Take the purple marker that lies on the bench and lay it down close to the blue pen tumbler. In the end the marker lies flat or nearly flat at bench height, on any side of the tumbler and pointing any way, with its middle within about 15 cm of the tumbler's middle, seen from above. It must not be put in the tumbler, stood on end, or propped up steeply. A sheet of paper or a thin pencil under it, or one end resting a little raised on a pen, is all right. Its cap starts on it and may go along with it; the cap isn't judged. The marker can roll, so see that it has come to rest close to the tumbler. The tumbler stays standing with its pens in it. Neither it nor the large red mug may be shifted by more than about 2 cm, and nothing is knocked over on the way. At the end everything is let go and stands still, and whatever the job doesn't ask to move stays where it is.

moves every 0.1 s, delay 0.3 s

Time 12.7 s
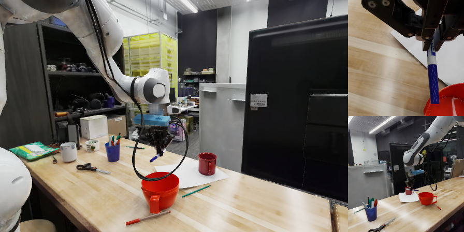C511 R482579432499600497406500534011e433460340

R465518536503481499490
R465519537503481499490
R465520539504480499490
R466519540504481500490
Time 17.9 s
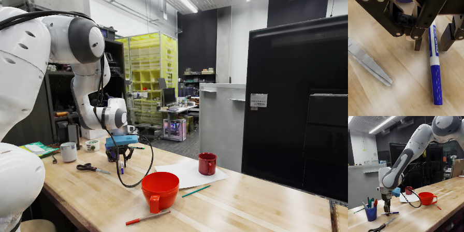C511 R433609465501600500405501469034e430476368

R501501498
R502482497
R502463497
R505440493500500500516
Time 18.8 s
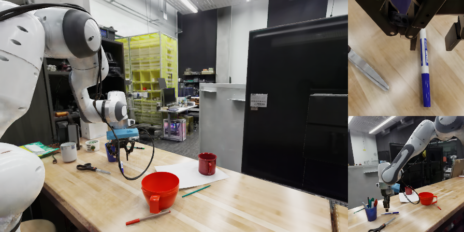C511 R436595467503600502405503470050e429471363

R499460478498498503524
R495477481498498504515
R492488483498498504505
R492492484498498504500
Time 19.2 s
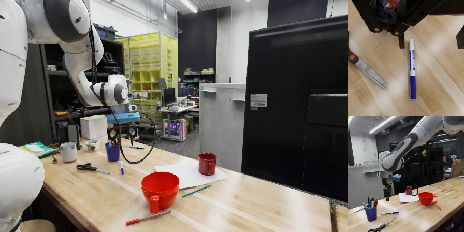C511 R439580464504600502404505471083e427466355

R493491486498498504500
R495489488498498503500
R497490491
R498493495
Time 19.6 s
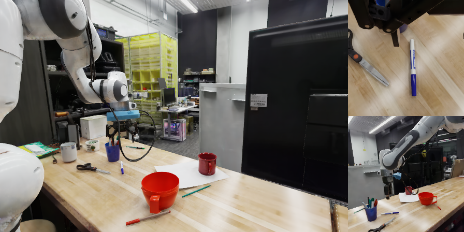C511 R438579462502600501405502470088e427464353

R499498498
hold
R500503501
R501502502
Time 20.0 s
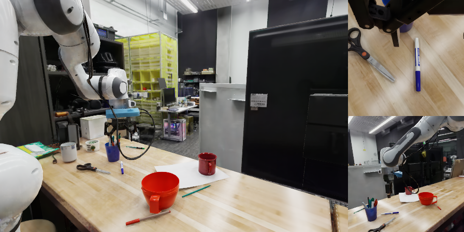C511 R437576460501600500405501469088e427463350

R501502503
R501501503
R501501503
R500501503
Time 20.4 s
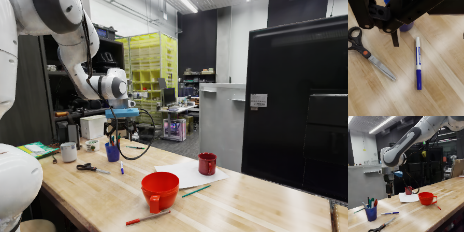C511 R437577459501600499405500469088e427463350

R500501503
R500501503
R500501503
R500501503
R500501503
R500500503
R500500503
R500500502
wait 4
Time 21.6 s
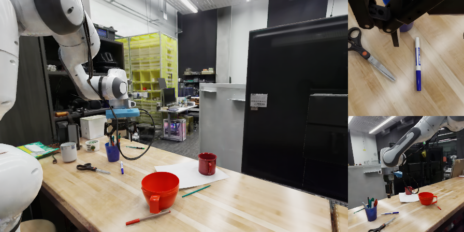C511 R437577460500600499405500469088e427463351

hold
hold
hold
hold
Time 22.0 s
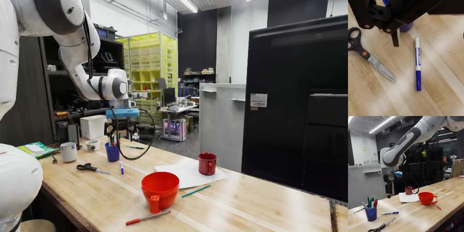C511 R437577460500600499405500469088e427463351

hold
hold
hold
hold
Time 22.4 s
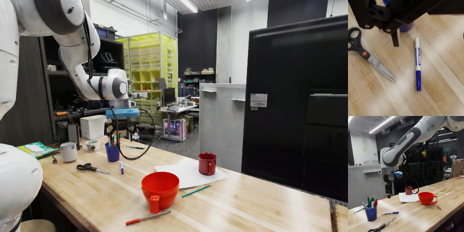C511 R437577460500600499405500469088e427463351

hold
hold
hold
hold
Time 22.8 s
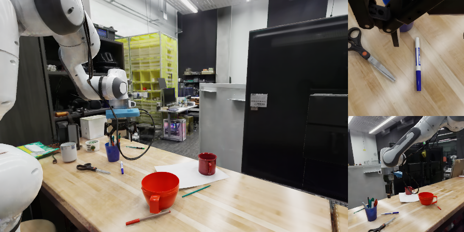C511 R437577460500600499405500469088e427463351

done
